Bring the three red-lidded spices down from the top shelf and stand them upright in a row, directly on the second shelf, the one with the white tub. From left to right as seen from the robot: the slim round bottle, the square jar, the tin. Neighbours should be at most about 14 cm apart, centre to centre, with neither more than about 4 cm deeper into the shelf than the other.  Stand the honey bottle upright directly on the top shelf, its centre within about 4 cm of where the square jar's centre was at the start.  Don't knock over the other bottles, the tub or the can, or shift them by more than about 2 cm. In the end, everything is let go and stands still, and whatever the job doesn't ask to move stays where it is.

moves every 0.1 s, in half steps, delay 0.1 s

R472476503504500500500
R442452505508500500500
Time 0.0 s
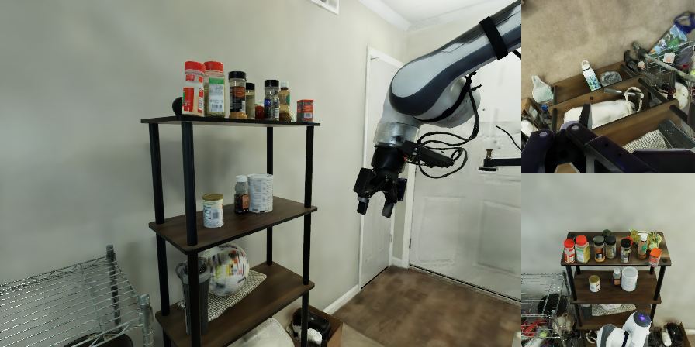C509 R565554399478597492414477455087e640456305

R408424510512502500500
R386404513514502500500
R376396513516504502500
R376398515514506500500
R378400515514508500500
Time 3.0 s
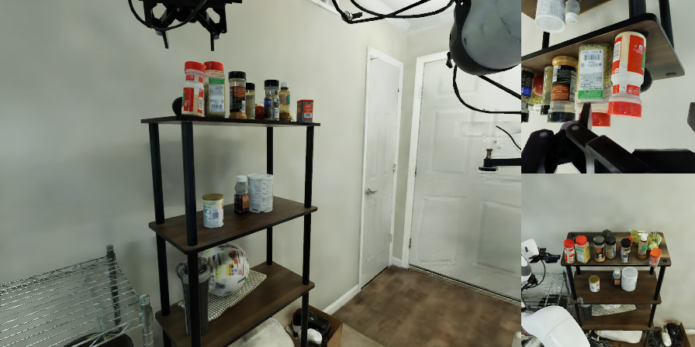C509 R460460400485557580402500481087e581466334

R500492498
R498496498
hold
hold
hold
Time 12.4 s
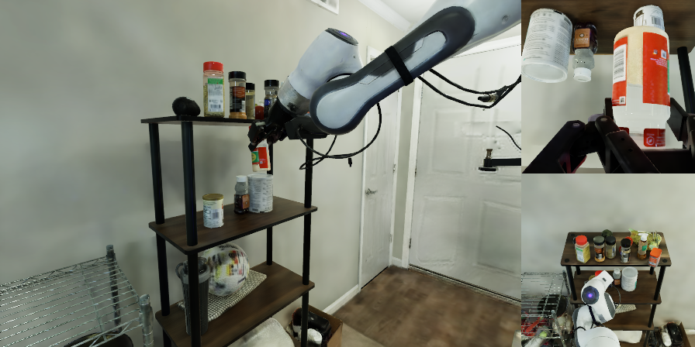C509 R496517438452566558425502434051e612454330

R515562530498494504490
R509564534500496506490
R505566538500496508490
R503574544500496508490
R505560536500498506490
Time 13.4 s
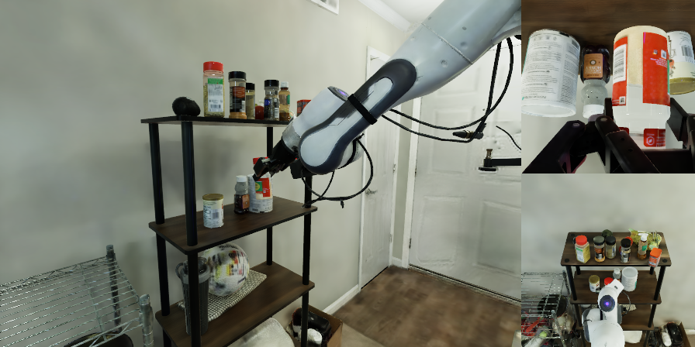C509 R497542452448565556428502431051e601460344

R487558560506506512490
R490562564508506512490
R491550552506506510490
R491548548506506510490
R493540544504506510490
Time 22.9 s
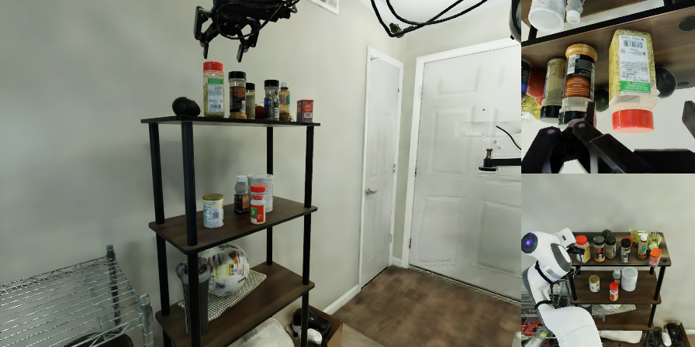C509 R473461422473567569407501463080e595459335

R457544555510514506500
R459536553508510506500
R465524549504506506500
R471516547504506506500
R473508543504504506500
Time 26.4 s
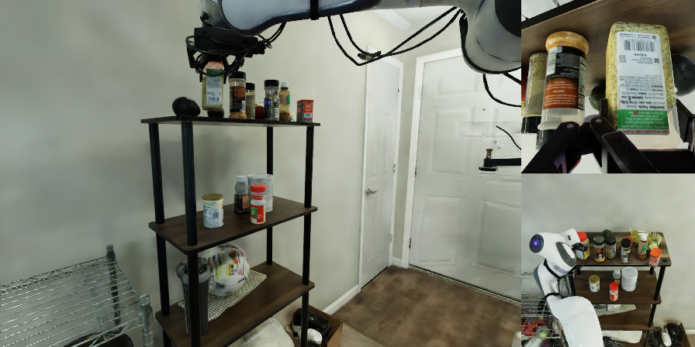C509 R464468437476563574405498470059e585466343

R502494498
R500496498
hold
hold
hold
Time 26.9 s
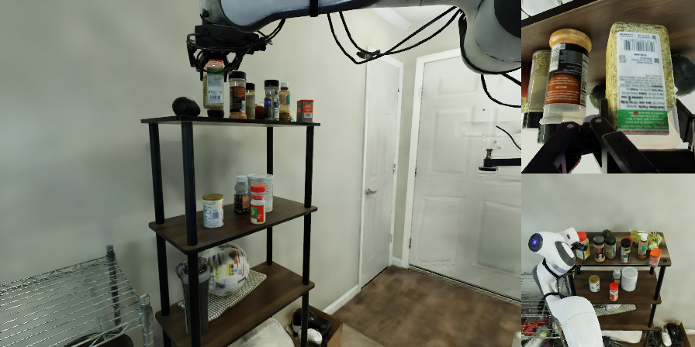C509 R465467437476563574405500469059e585466343

hold
hold
hold
hold
hold
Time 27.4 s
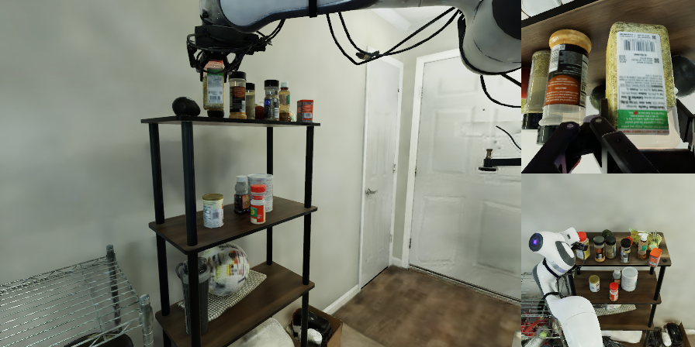C509 R465468437476563574405500469059e585466343

R515494476498496500490
R531488451496492500490
R552488431494486498490
R572490416492480496490
R586496410492474494490
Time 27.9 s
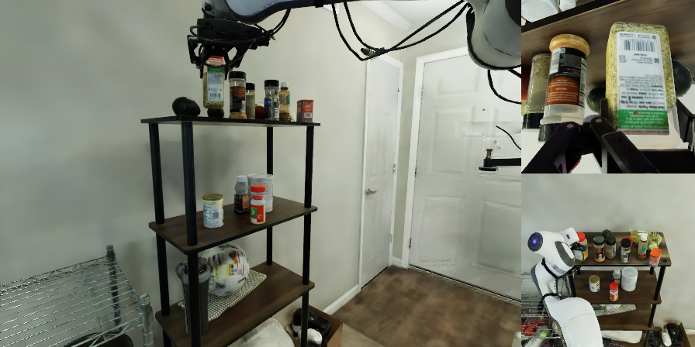C509 R467466431473566570407499464059e589463340

R576502434496480496490
R583528466498482496490
R586554494496482496490
R590574512494478496490
R593580526496478496490
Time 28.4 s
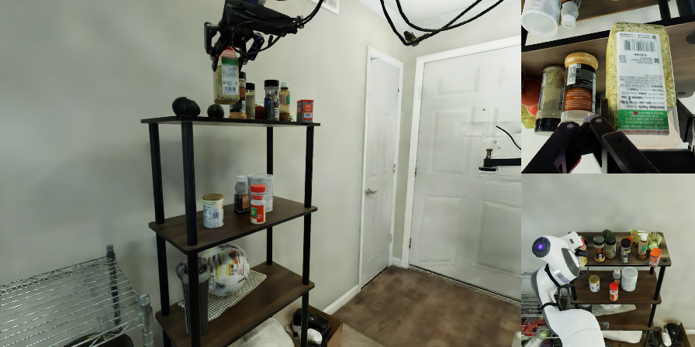C509 R478467425465570562413500451058e603457332

R591580530498480496490
R587578530498480498490
R566562514498486498490
R562560514500486500490
R560560517500484500490
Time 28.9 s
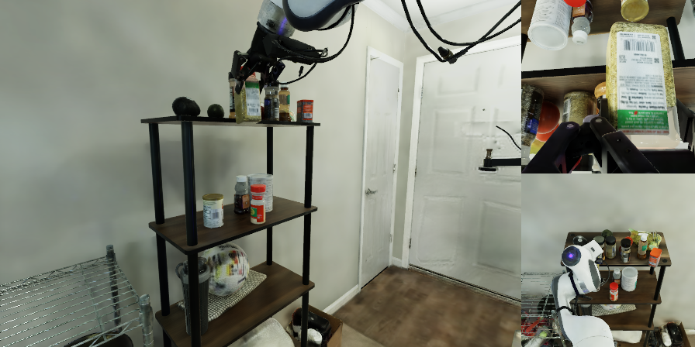C509 R490479433461573556418501442058e611454329

R567566524500482500490
R558556519500488500490
R561556521502488502490
R561558521502488502490
R565564524502486504490
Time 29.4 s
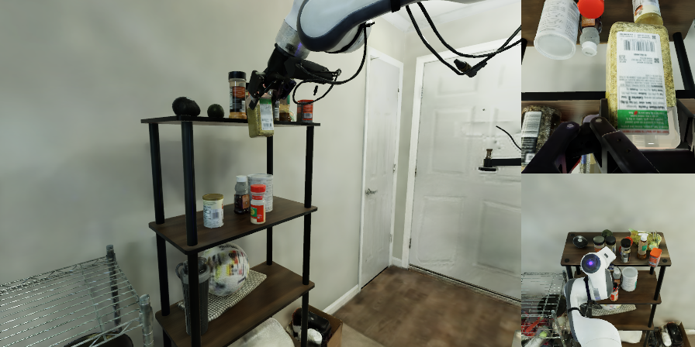C509 R498489440457574551424501435058e615454329

R556552517502488504490
R558554519502490504490
R558556517502490504490
R561562521502488504490
R550550511502490504490
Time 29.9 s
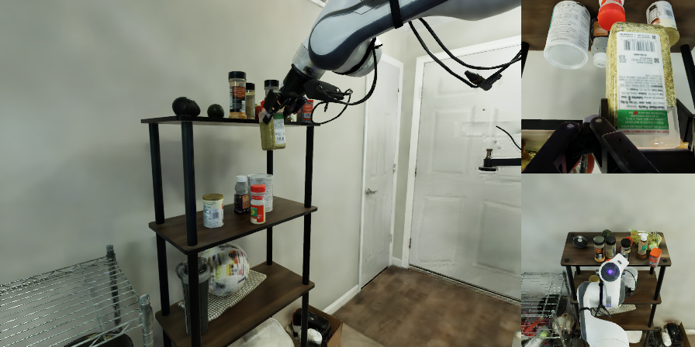C509 R508499448453574548429501429058e617454329

R552552515502492504490
R550554517502494504490
R555560523504494506490
R546550517504496504490
R541558523504498504490
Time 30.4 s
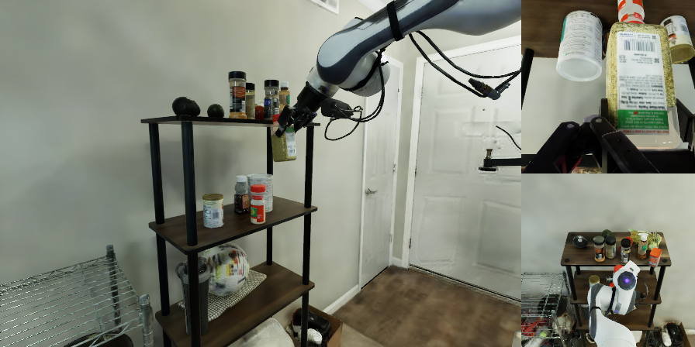C509 R518508455450573546433500426058e618454331

R533566527504500506490
R531576535504500506490
R525566529
R517570534504504504490
R507572536506504504490
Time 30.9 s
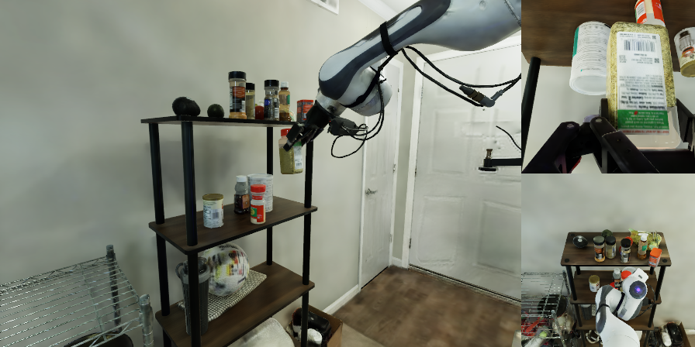C509 R522518461448572546434500425058e616455334

R503580542506506506490
R505568534506506504490
R497570538506506502490
R487568542506506504490
R477570549506506504490
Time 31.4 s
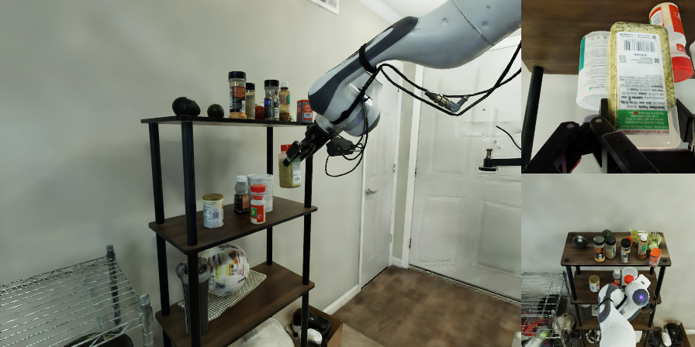C509 R522532467446569548433499426058e607457340

R481556544506506502490
R477560547508506502490
R471564547508506504490
R469572551508506506490
R481560544506506504490
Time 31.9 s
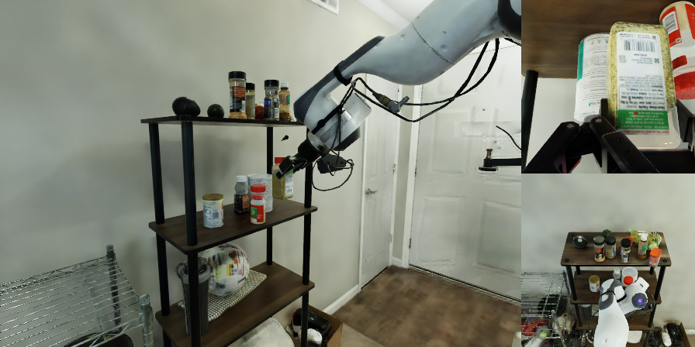C509 R515543473444566550433499426058e597462347

R487560546506508502490
R491552542504508502490
R493546536504506502490
R495542532504506502490
R501534526502506502490
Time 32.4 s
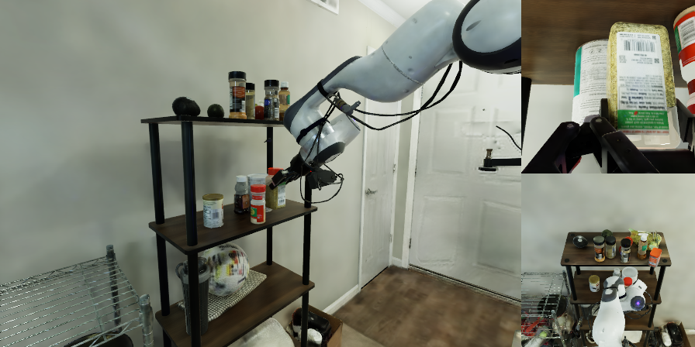C509 R511553479443564551433500426058e589468353

R507530522502506500490
R510526518500506500490
R512522514500508500490
R512522510500508500490
R512524508500506500490
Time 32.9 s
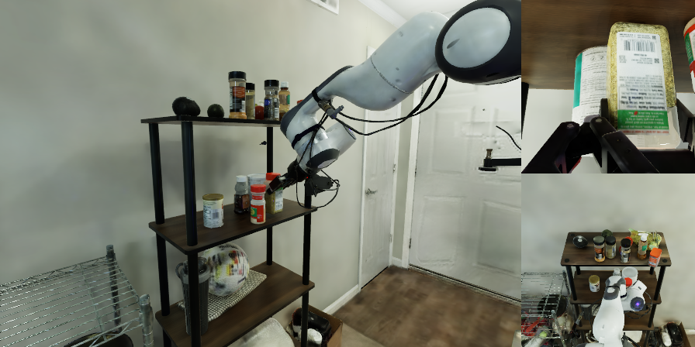C509 R509557481443563552433500426058e586471356

R514524508500506500490
R516520508500506500490
R518514508500508500490
R518510508498508500490
R518506506498508500490
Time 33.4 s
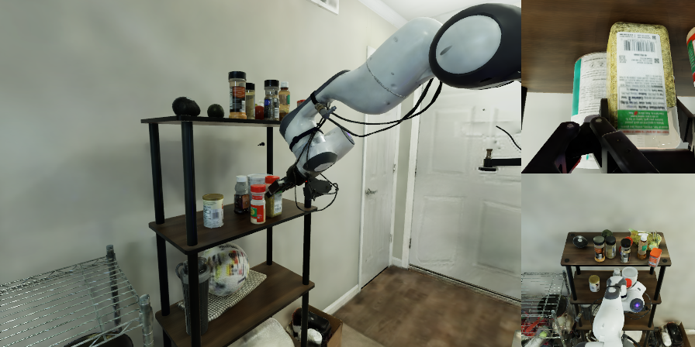C509 R508560481442563552433501426058e585472357

R518506504498506500490
R518506504498506500490
R516506502498506500490
R512504500498504500517
R508502496498504500517
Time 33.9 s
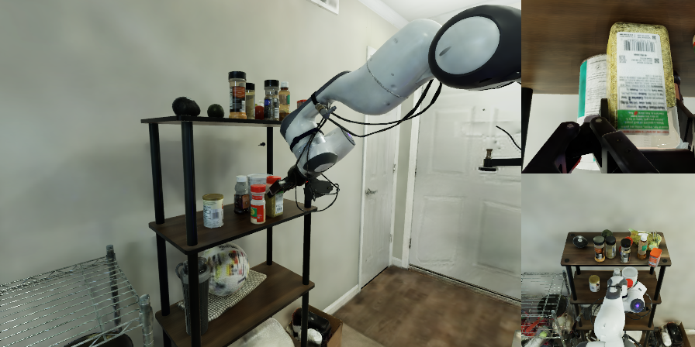C509 R510560483444563554431501427058e585472358

R504502494498502500517
R502502492498500500512
R500504492
R502504492
R502504494
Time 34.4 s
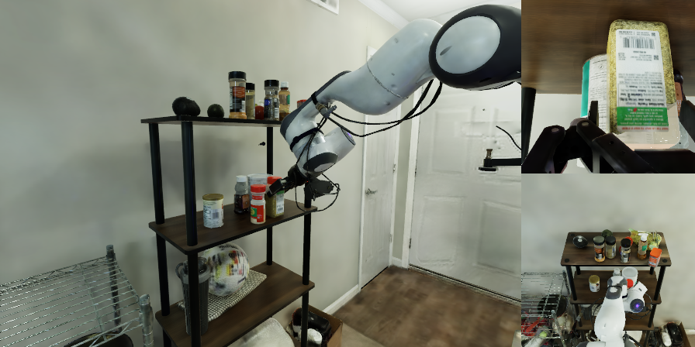C509 R510560483444563554431500428076e586472358

R502504494
R502504494
R502504494
R502504494
R502502496
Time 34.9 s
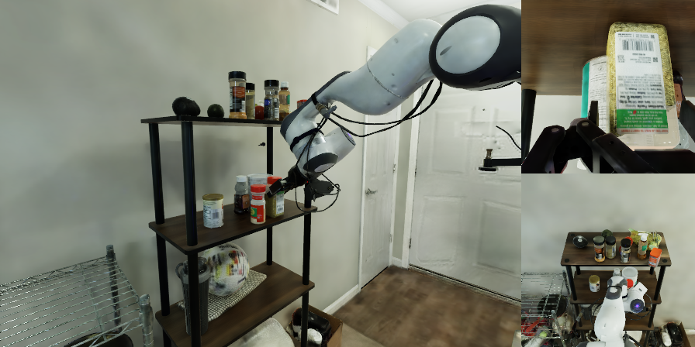C509 R511561482444563554431500428076e586472358

R500500496
hold
hold
hold
hold
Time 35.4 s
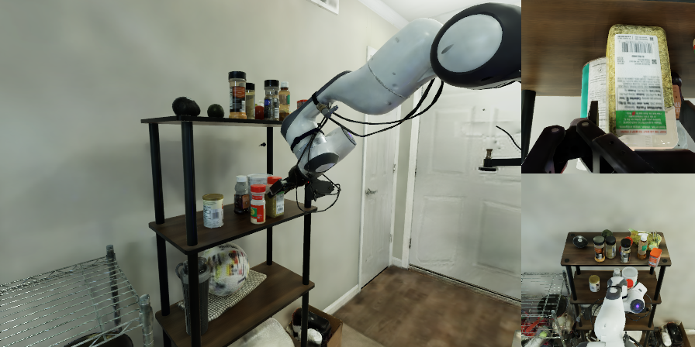C509 R511561482444563553431500428076e586472358

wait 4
R512490490
R523480477
R545460457500502500500
R565444438500504498500
R582418432
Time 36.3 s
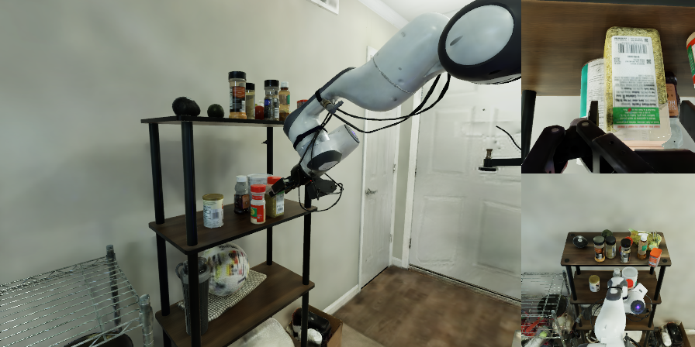C509 R513558479444564553431499428076e589469355

R594398432498506496500
R595378452498508498500
R591368472500510500500
R582362490500510502500
R572362500500510502500
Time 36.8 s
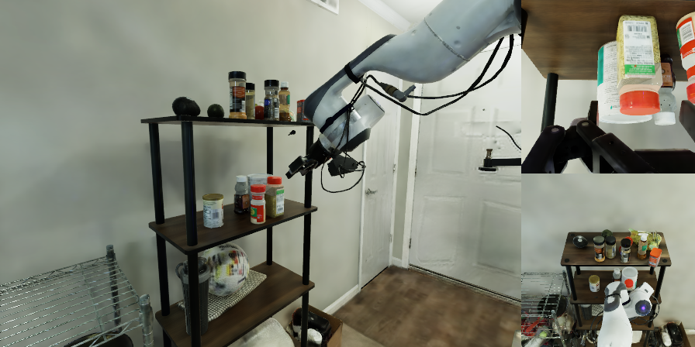C509 R530535473447565555428501430076e606458342

R562362506500512502500
R558360511498514502500
R552356515498518500500
R548352517496520500500
R541346523496524500500
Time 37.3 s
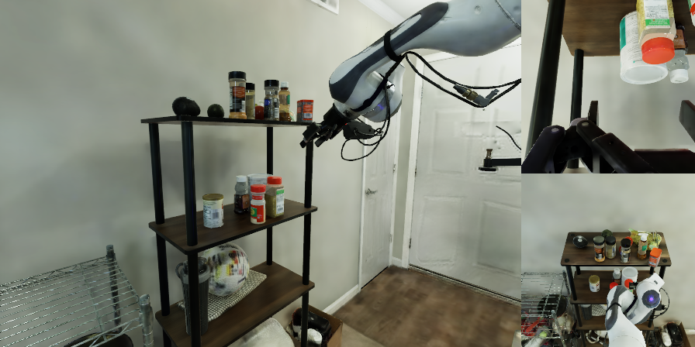C509 R541510473453566559423501437076e618454333

R535342527496528500500
R525340529498534498500
R515340532500536498500
R503352532500536500500
R493364532502534502500
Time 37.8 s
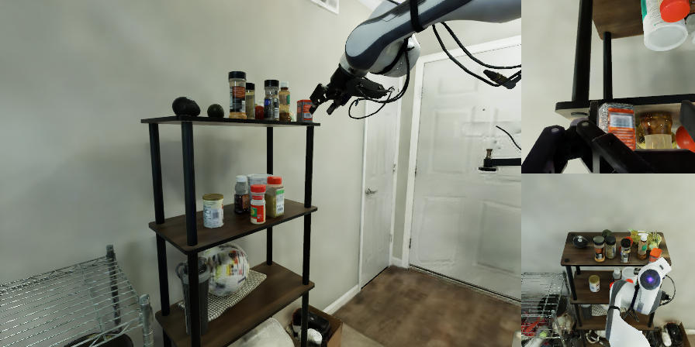C509 R547482474466568565412501453076e621453328

R489408530502524502500
R487446530502514502500
R487478532500508502500
R487492534
R487494530
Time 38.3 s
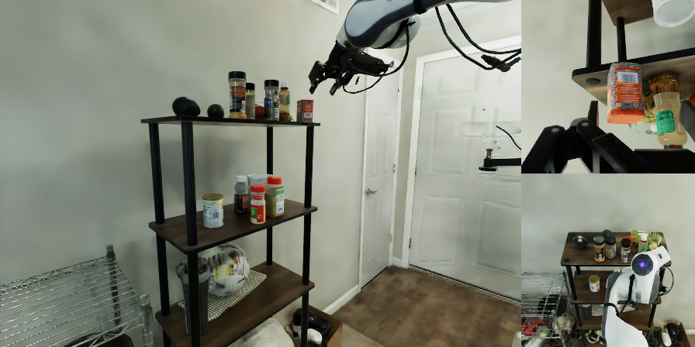C509 R548472475472568568407500462076e620454328

R485490526
R487488522
R490486516
R496488508
R498492502
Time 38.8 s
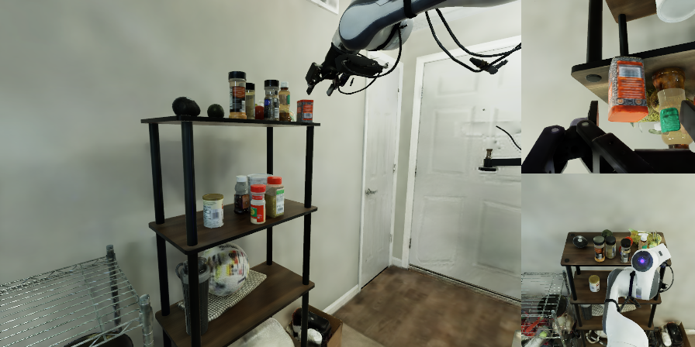C509 R546471478473567569407500463076e618454331

R500496496
R500500494
R500502494
R502504494
R502504494
R502504494
R502504494
R502504494
R502504494
R502502494
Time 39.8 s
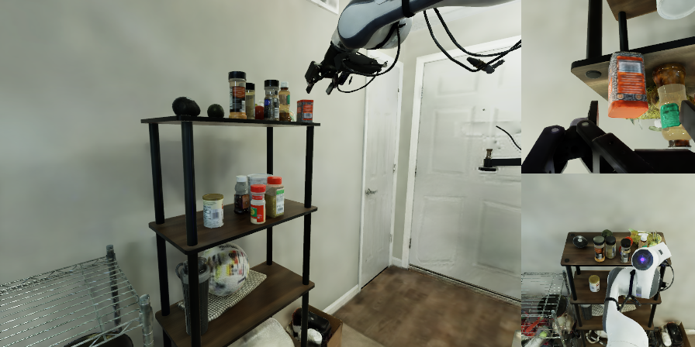C509 R545471479473567569407500463076e617454331

R502502496
R502500496
hold
hold
hold
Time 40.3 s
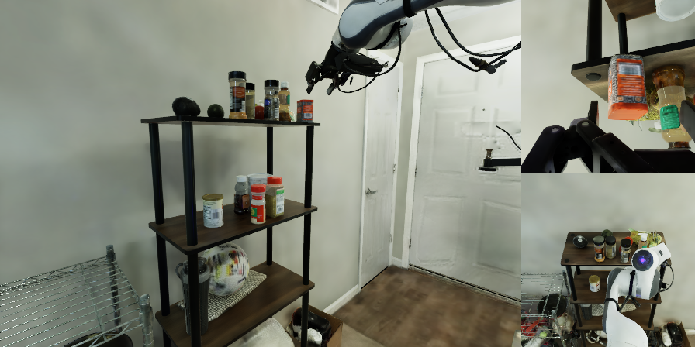C509 R546471478473567569407500463076e617454331

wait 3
R490514516502506498500
R481528530502514498500
R475540545502516498500
R471544559502518500500
R476540565504514500500
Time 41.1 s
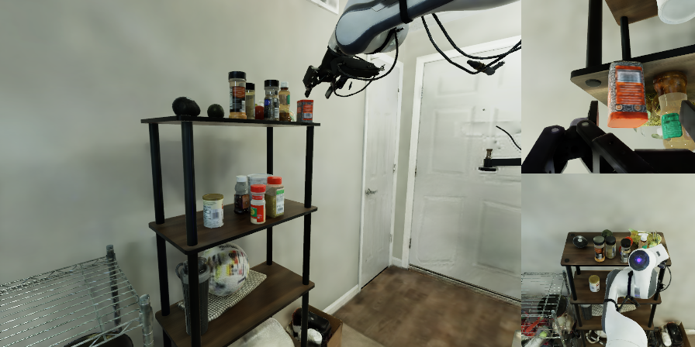C509 R544475479476568569406500467076e616454332

R480530569504512500500
R482520566504508500500
R484512562504506500500
R483508558506506500500
R483506554506504502500
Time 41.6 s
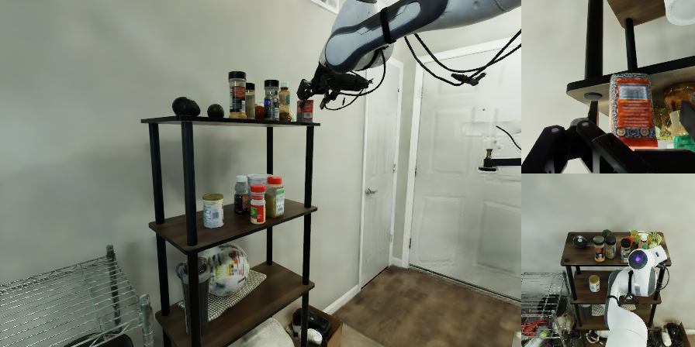C509 R541483487479569569404500471076e612456339

R485506550504504502500
R487506548
R487504546
R485502542
R487500536
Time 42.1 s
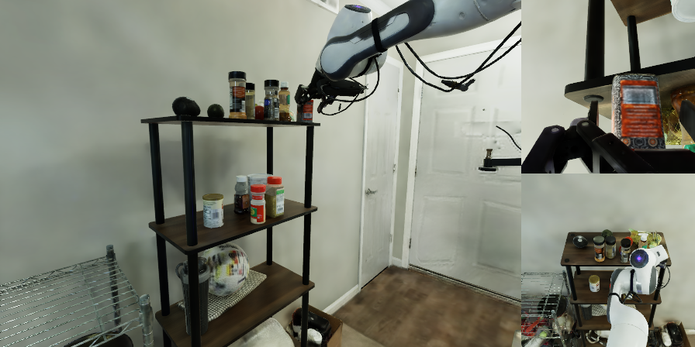C509 R541486491479569570404500471076e610457343

R487496530
R489494526
R491492524
R491492522504502502460
R493492522504502502460
